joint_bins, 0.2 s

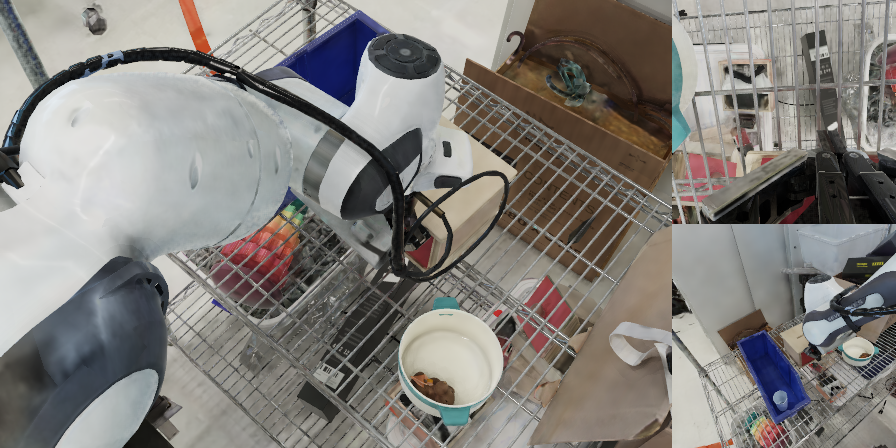R joints 4 52 3 -86 -4 137 8, 702 73 55, -1 0 -100, 1 100 0, 0. Camera 315 -229 903, 37 37 -86, 71 -71 0

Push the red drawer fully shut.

128 128 128 128 129 128 128 0
